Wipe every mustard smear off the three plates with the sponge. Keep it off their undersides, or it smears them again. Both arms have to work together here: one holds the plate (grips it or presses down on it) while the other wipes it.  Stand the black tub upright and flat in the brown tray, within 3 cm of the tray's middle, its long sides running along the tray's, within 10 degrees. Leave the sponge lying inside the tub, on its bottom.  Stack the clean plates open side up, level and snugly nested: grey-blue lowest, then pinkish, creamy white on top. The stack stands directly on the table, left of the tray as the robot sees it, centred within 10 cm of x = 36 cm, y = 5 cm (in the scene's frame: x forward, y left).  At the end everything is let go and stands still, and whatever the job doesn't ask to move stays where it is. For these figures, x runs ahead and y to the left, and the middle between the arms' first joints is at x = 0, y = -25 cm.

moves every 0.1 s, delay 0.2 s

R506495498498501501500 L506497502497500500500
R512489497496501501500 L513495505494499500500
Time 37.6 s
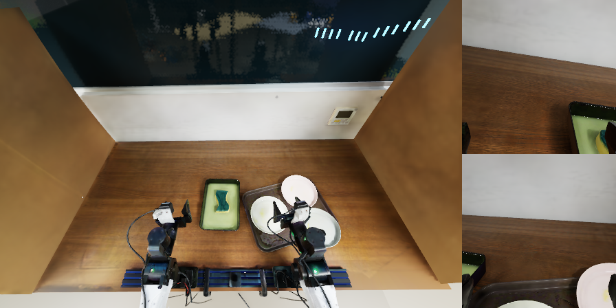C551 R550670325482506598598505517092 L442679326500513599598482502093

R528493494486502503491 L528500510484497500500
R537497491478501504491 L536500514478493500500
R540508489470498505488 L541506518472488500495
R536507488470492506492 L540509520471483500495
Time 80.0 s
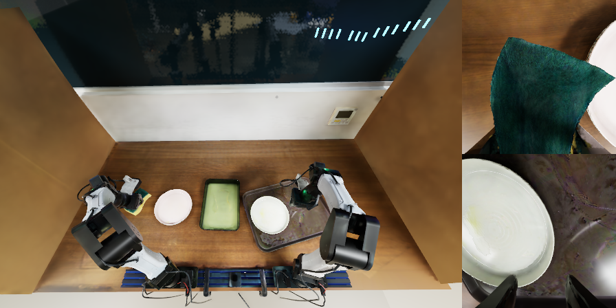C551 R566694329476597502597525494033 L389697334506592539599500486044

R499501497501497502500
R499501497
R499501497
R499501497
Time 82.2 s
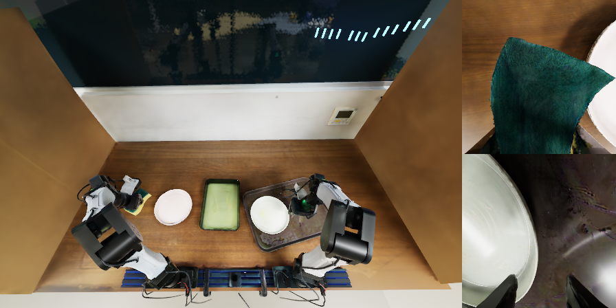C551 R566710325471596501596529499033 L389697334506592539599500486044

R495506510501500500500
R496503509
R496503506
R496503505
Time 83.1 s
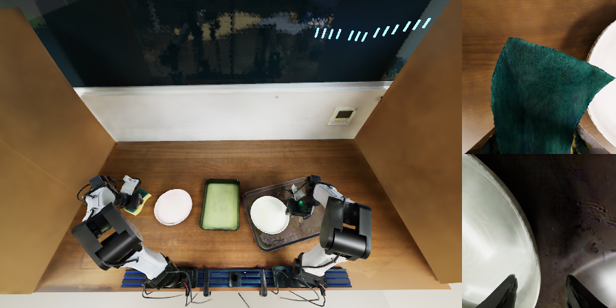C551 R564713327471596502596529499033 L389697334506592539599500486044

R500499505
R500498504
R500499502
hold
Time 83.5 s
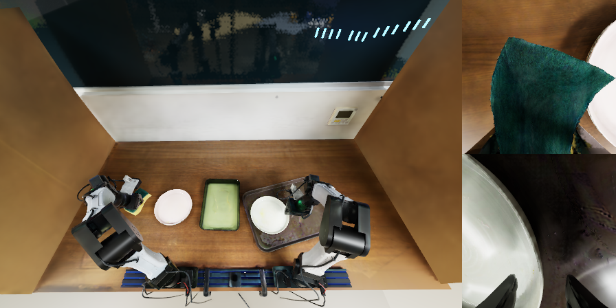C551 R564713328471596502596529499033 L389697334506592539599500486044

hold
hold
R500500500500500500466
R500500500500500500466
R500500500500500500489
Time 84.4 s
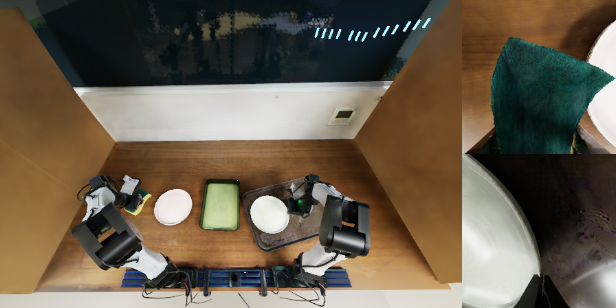C551 R564713328471596502596529499003 L389697334506592539599500486044

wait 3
R501487506502500499497
R501474512505500499497
R498455511505500499498
R494442506505500499497
R478449503504500499497
R464463501502501499498
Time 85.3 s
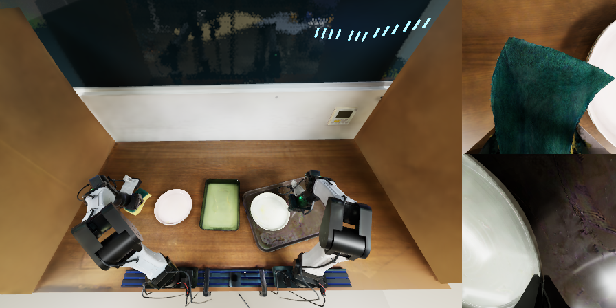C551 R563702330471596502596529500003 L389697334506592539599500486044

R443482498
R432492499498504500497
R425493503500506501498
R424492507501509501498
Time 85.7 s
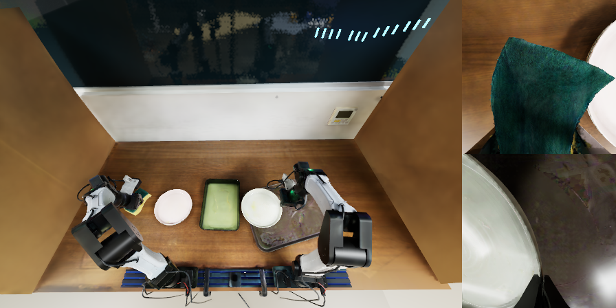C551 R549695330471596501596529505003 L389697334506592539599500486044

R424493507500510501498
R425498505497510500498
R427501504497510499498
R427501505498509498498
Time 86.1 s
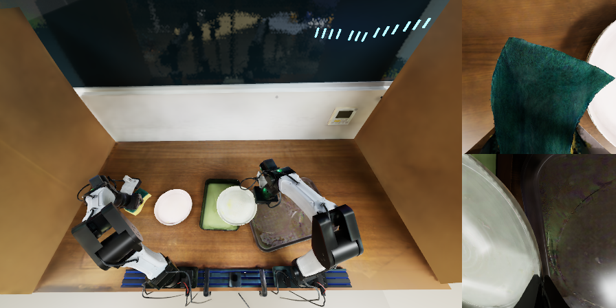C551 R517693333469595502595531507003 L389697334506592539599500486044

R427499506499509498498
R427499507500508499498
R427500508501508499498
R428500507500507498498
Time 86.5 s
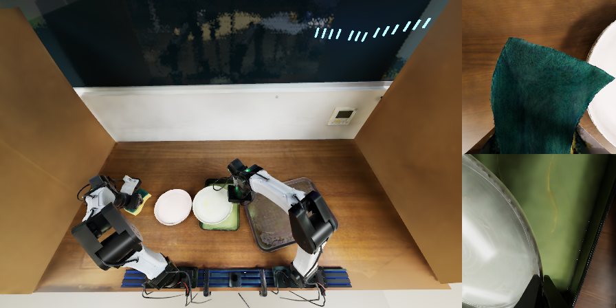C551 R490693335469595501595531505003 L389697334506592539599500486044

R429501506500507498498
R429501506501506498498
R436509505500506497498
R443518504500506496498
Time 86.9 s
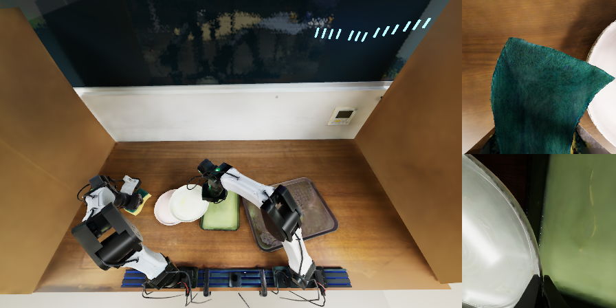C551 R463694336469595500595531503003 L389697334506592539599500486044

R465533503499505495498
R482544503500505495498
R497540504500504496498 L512502498499500499490
R501531506502503497498 L525504495
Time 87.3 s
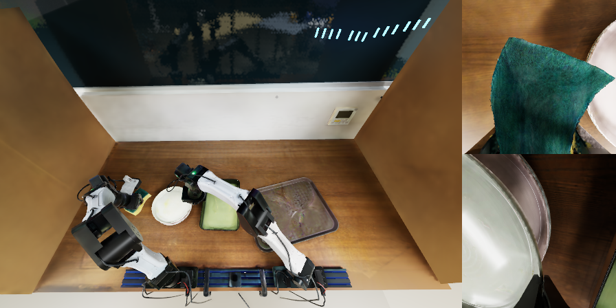C551 R447703336472596498596528501003 L389697334506592539599500486044

R503518504502502498498 L547505496
R501511505503502499498 L564506501
R502508504502502499498 L572505504498498499490
R505508503501502497498 L572506503498496498490
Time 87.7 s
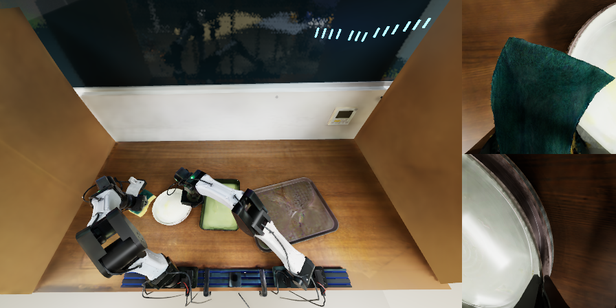C551 R444708338470595500595530500003 L401697333506592539599500483044

R507509501501501496498 L559517501497494498490
R506508501501501497498 L547529498496493498490
R506508501501501497498 L528544494494493498490
R506508501501501497498 L515553491493494499490
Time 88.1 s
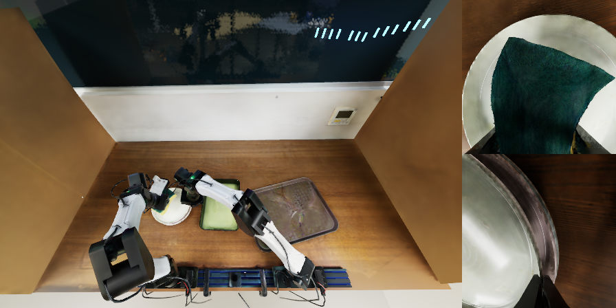C551 R444708338469595501595531500003 L423699334507592539598500481044

R505506501 L505547493494495499490
R503503501 L504541493493497499490
R502501501 L501523502497498500490
L500511508500499501490
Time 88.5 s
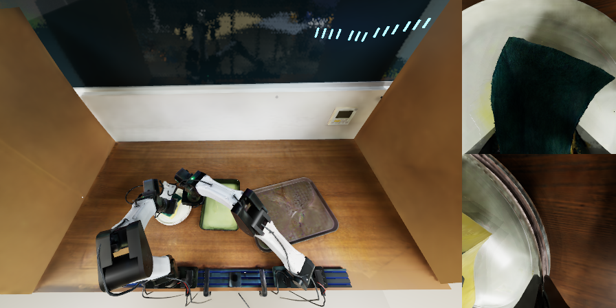C551 R445710338472596502596529499003 L426711334506592538599499486044

L500508505
L501508502
L502508500
L502508500
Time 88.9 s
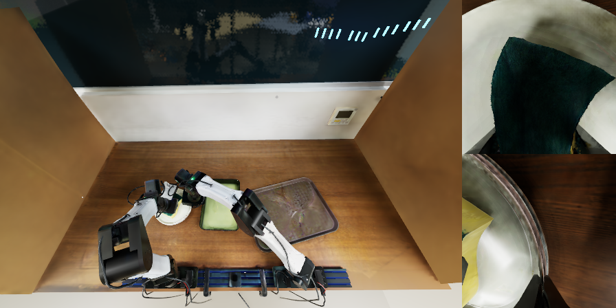C551 R445710338472596502596528499003 L426712336505592540599500486044

L502508500
L502507499
L501506498
L501505498
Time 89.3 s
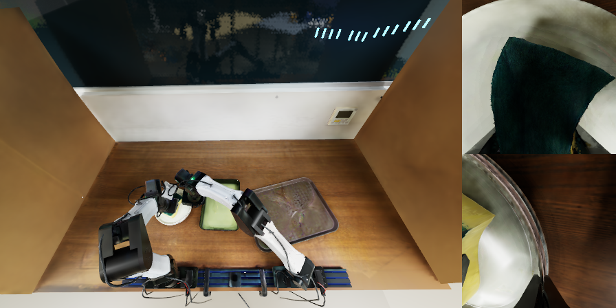C551 R445710338472596502596528499003 L426713336504592540599501487044

L502505498
L501504498
L501504498
L494504501500502499490
L487505504501503499490
L483505505501505499490
L480504504501506500490
R501498499 L484504497500506502490
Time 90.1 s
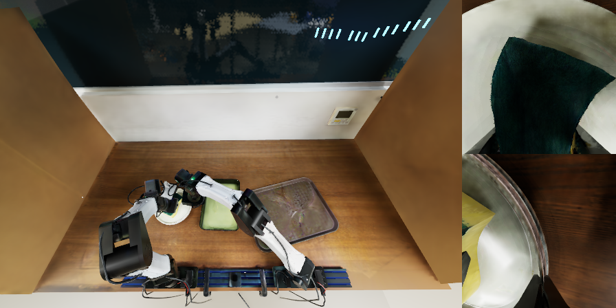C551 R445710339471596503596529498003 L425713337508591541599498485044

R501498499 L489505491499506503490
R500498499 L504505485498506503490
R500498499 L518506480497506503490
R499498500 L523506480497506502490
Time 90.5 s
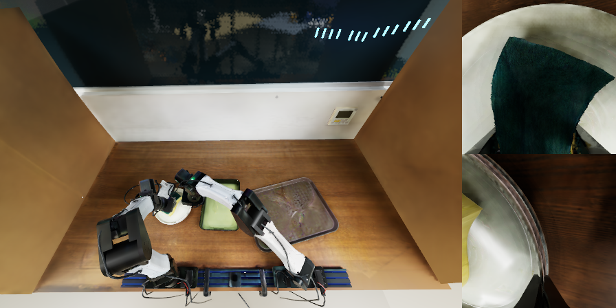C551 R445710339471596503596529498003 L423713338511590542598498479044

L524506484497506501490
R499498500 L519507490496506499490
R499498500 L515507495496505498490
R499498500 L505506499496505498490
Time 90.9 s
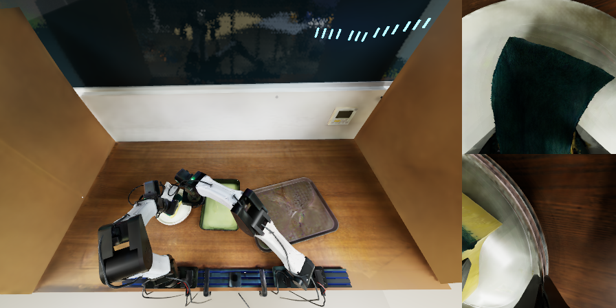C551 R445710338472596502596528499003 L427713336508590542596503474044

L496506504495506498490
L484505508495507498490
L473504510496508499490
L475505502497508500490
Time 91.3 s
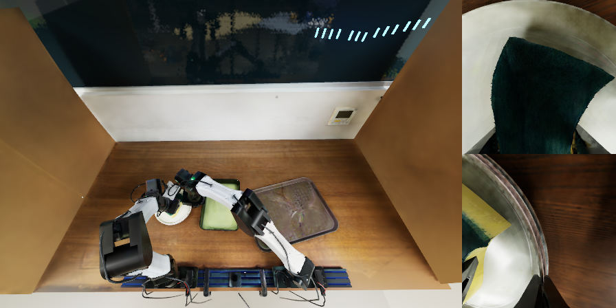C551 R445710338472596502596528499003 L427713337511592539596501471044

L480506494497507503490
L491506485497506504490
L500506478497505504490
L511506475496505504490
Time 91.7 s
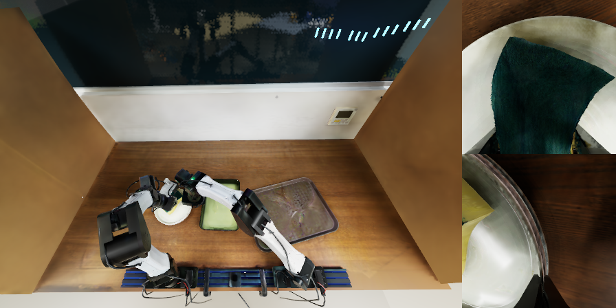C551 R445710338472596502596528499003 L424713340517591538593498463044

L520506471496505503490
L519507479496505502490
L517507486496506500490
R499499501 L509507493496506500490
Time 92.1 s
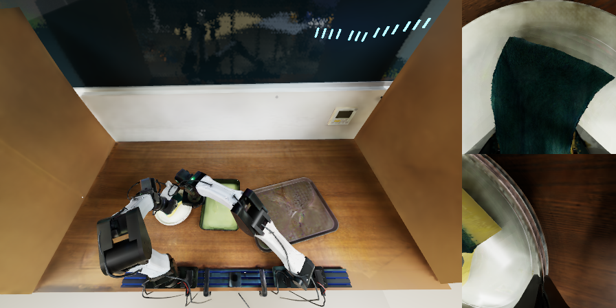C551 R445710338472596502596528499003 L426713336515592537591502459044

R499499501 L505506497496506499490
L499506497497507498490
L494504499498508499490
L493489503500507500490
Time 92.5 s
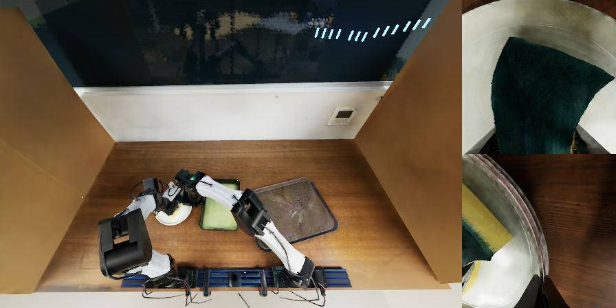C551 R446710338472596502596528499003 L427713336515592535590502456044

L491473508503505501490
L488453508503502502490
L485438509504499502490
L472441516507487502490
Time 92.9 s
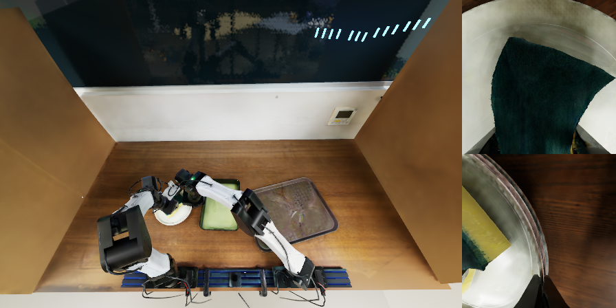C551 R446710338472596502596528499003 L426710335519594529588497452044

L462455521508475503490
R499499501500500500526 L457472518505465501490
R500499501500500500526 L456480516503459499490
R499499501500500500516 L464486511502464499490
